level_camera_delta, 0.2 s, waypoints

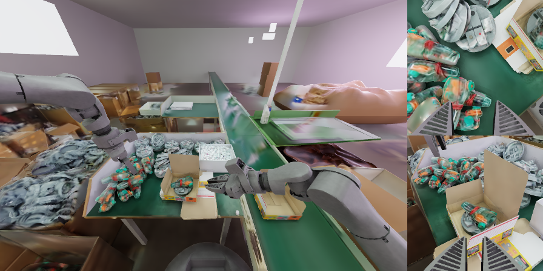R 22 475 330, -70 60 38, 51 5 86, 21. L -370 464 411, 4 99 11, 77 4 -64, 58. Base. Camera 653, 0 54 84, 100 0 0

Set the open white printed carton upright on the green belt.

R477503503501487490501 L500500500500500500502 B500500500
